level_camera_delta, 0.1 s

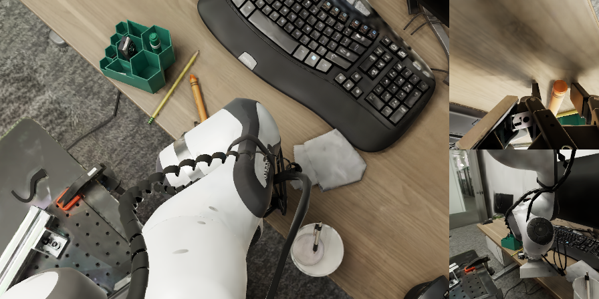R -31 1039 241, -14 76 63, -98 0 -22, 40. Camera 1052, 0 98 18, 100 0 0

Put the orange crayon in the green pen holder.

R500500499500500500460
